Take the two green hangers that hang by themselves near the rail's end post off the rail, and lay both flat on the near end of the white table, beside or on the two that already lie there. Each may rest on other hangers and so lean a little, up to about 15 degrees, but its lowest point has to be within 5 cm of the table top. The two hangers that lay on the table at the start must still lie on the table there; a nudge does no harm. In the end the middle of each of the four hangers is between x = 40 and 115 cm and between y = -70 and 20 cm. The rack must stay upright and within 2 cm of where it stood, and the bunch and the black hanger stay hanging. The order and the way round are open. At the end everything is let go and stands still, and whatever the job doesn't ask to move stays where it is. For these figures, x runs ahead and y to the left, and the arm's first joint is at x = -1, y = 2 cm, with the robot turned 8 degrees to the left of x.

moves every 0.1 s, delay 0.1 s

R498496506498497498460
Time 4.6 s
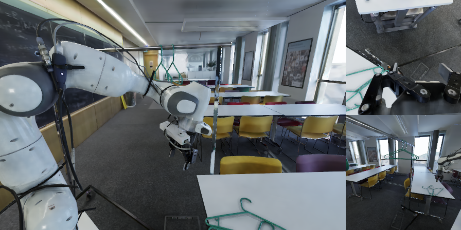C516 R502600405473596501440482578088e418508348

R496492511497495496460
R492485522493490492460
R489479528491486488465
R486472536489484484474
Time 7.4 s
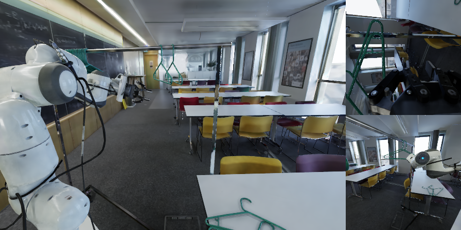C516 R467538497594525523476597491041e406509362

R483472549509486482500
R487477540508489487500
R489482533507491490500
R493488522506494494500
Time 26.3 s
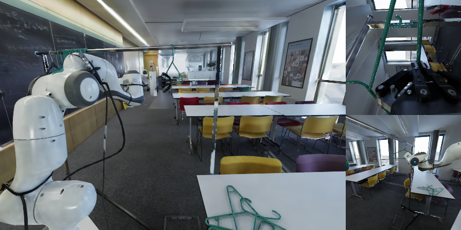C516 R507521515595498531500600504009e416515380

R502502504498500502492
R500502503
R499502502
R499502501
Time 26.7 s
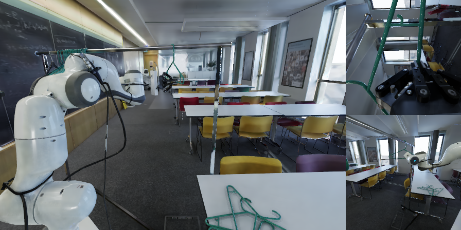C516 R508521516595500532499600503008e416515381

hold
R499491500
R499479500
R499467500
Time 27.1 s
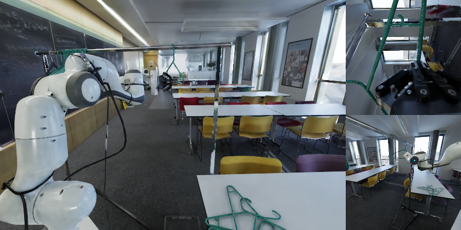C516 R507521516595501532498600502008e416516381

R500458499
R500468499
R501480498
R501492498
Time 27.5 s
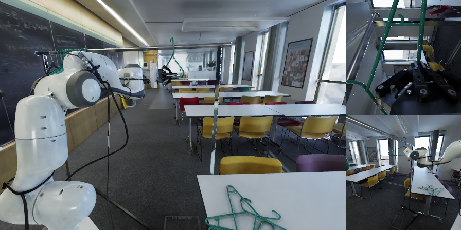C516 R507511517595501532498600501009e416516381

R501497498
R501498498
R501498498
R501498498
R500498499
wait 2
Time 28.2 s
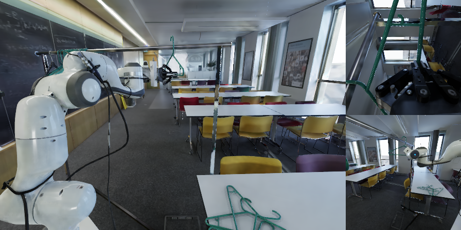C516 R507510516595501532499600501009e416516381

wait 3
R499500490
R498500481
R496500463
R493501446
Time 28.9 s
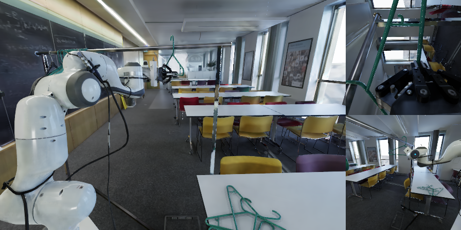C516 R507510516595501532498600502009e416515379

R490502432499504504492
R486505424498507508492
R483512421496512513492
R483520422494516518492
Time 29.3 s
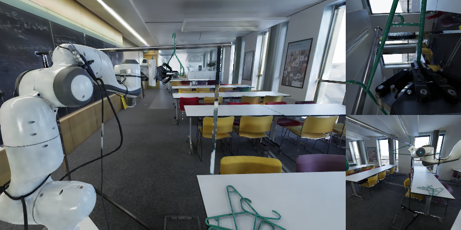C516 R508509500596505527493600504008e416511368

R486529423494519521492
R490535426494520521492
R496542427495521521492
R500547428496522520492
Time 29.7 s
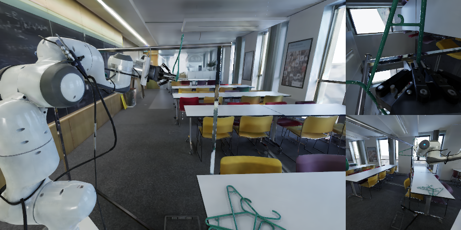C516 R506517477595529504470595506008e415509358

R504552429497522519492
R508556429499522519492
R515561430501523518492
R519564431503524517492
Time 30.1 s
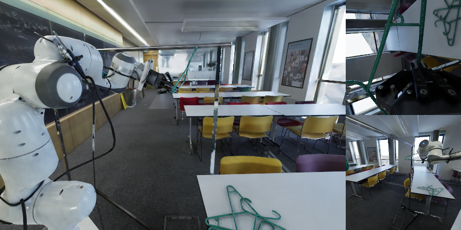C516 R507531461587546485455589513008e415509356

R523568436505524516492
R524571441506523516492
R528573450506522515492
R532575459507520514492
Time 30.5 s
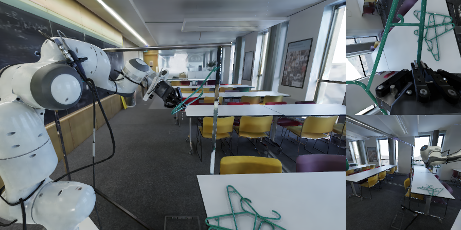C516 R516553441569564467444576531008e418509356

R539577473508517513492
R543578482508514512492
R546578489508511511492
R548577495508509511492
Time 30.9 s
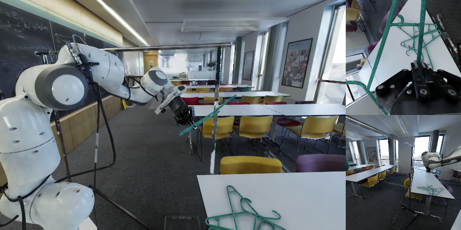C516 R528576434553577464439564547008e422511362

R548577498508506511492
R549575500507503512492
R549574501507500512492
R549574502508498512492
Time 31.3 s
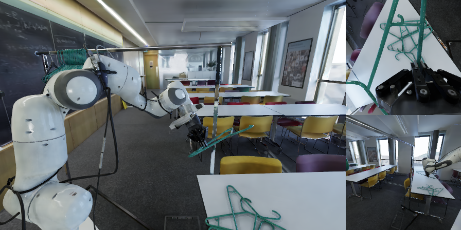C516 R541601433540587470435550557008e429515374

R546576502508495512492
R543578501508493513492
R537580499509490514492
R533582497510489514492
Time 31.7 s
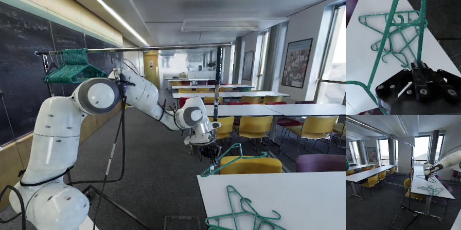C516 R552622433529594480428535560008e438522383

R527583494510487515492
R522584492510485515492
R515579492509485514492
R510574493508485513492
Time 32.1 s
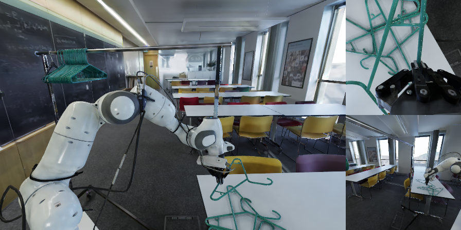C516 R559651430513599495417514553008e454534387

R506564496507487510492
R504555498505489508492
R503543501503492504492
R502535504502494502492
